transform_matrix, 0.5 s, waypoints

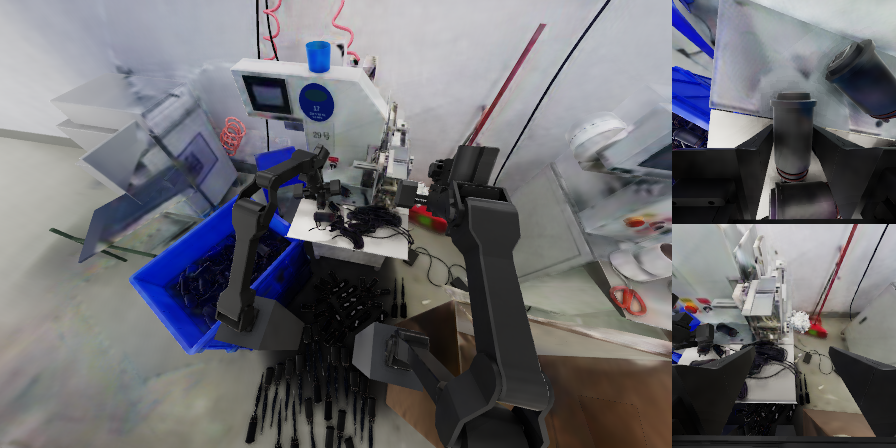R 356 -227 278, 77 0 -64, 0 -100 0, 86. L 493 113 23, 20 -10 -97, 20 -97 14, 37. Camera -23 -58 664, 53 11 -84, 20 -98 0
right matrix: 0.639 -0.003 0.769 0.356 -0.003 -1.000 -0.001 -0.227 0.769 -0.002 -0.639 0.278; gripper: 0.086
left matrix: 0.958 0.204 0.202 0.493 0.228 -0.968 -0.101 0.113 0.175 0.143 -0.974 0.023; gripper: 0.037

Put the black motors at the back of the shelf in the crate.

right matrix: 0.638 -0.003 0.770 0.356 -0.003 -1.000 -0.001 -0.227 0.770 -0.001 -0.638 0.279
left matrix: 0.958 0.204 0.202 0.489 0.228 -0.968 -0.101 0.117 0.175 0.143 -0.974 0.050; gripper: 0.022
